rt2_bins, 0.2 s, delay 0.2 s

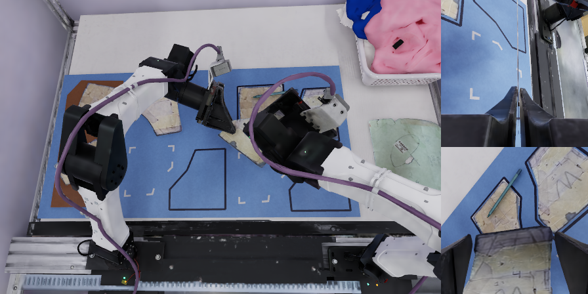R 321 -106 163, 82 -31 -48, -53 -72 -45, 88. L 306 33 135, -30 -92 -25, -67 1 74, 2. Camera 4 6 849, 33 7 -94, 3 -100 -7

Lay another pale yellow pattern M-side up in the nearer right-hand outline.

0 128 128 128 128 128 128 0 128 128 128 128 128 128 255
